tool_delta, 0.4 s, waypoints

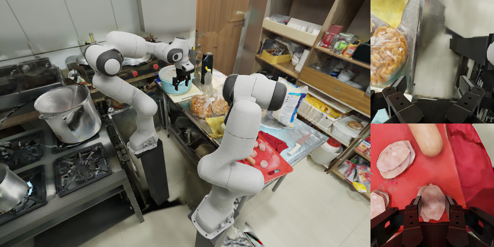R 388 936 810, 0 100 -1, -100 0 -9, 38. L -24 662 1103, 0 100 -1, -74 -1 -67, 85. Camera 976, 0 67 74, 100 0 0

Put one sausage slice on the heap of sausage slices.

R494493497501499502501
